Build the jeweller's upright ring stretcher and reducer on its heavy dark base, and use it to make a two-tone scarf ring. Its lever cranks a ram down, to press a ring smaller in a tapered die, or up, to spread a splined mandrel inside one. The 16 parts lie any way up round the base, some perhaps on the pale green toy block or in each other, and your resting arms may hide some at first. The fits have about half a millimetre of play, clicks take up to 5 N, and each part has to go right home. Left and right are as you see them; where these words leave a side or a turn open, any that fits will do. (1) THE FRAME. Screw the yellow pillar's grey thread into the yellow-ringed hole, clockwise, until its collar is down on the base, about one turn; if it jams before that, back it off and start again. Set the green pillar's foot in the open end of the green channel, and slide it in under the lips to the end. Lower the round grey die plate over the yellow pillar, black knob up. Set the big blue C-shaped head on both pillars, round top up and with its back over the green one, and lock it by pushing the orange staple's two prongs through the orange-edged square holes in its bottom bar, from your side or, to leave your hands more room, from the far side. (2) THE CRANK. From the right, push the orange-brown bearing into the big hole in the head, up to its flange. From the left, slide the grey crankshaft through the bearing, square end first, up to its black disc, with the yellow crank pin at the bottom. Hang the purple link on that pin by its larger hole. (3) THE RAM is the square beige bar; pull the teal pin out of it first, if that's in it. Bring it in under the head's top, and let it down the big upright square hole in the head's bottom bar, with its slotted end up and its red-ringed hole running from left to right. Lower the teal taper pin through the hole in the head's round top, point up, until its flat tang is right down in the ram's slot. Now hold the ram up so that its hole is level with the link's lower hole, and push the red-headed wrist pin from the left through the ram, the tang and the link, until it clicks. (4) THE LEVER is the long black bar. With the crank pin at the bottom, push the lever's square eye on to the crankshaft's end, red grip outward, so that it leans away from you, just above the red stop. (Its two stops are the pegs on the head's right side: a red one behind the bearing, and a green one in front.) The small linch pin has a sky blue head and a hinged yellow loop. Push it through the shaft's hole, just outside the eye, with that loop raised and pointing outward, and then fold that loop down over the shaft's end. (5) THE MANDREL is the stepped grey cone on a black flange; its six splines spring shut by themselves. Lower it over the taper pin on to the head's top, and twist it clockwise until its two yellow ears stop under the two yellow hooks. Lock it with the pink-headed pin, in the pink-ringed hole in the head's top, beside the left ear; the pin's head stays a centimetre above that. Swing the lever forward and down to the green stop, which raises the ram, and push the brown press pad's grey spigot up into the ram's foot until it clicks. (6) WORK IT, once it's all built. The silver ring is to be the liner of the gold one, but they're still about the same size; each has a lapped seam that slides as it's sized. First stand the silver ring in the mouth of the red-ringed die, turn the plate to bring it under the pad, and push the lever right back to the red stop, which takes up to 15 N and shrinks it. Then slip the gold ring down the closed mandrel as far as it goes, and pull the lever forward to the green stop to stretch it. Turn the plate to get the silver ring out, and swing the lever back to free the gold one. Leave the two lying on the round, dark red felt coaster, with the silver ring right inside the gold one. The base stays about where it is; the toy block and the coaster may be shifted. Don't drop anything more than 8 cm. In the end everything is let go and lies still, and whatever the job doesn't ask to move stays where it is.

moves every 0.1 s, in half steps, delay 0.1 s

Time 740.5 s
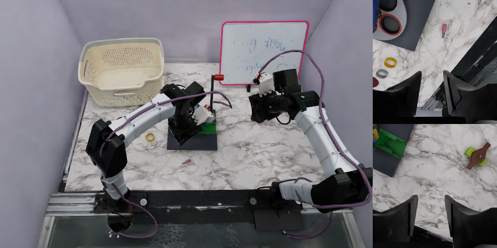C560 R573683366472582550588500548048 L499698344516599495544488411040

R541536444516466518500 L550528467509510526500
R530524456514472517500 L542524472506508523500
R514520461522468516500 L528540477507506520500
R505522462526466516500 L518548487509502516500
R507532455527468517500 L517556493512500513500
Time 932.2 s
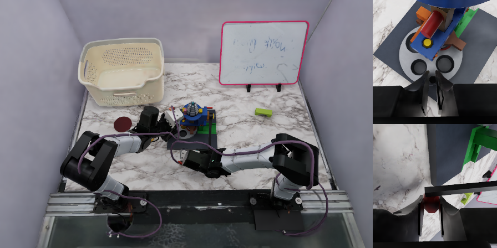C560 R534725343500577564502436577024 L494719369570551549556502417012

L495512486494502502500
L495512486494502502500
L497512490494502502500
L499512491494502502500
L500512490494502502500
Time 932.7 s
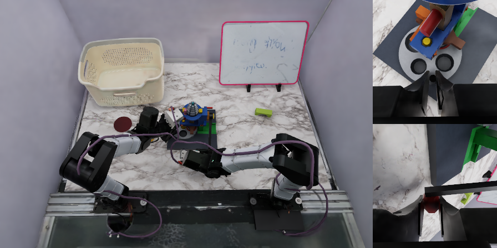C560 R534725343500577564502436577024 L494719369571551549556502417012

L499512491494502502500
L499512491494502502500
L499510491494502502500
L500510490494502502500
L501510492494502502500
L500508493
L498508494
L499508496
hold
L503494508
L503492510
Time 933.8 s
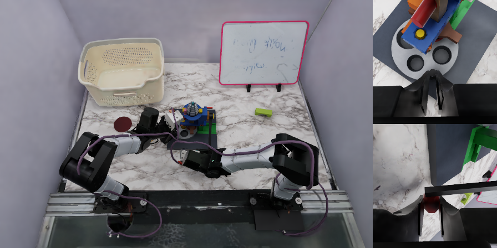C560 R534725343500577564502436577024 L494721366570555545555498417012

L501492512
L497496512
L492498513502500499500
L492498513
L494498512
L494496512
L494496512
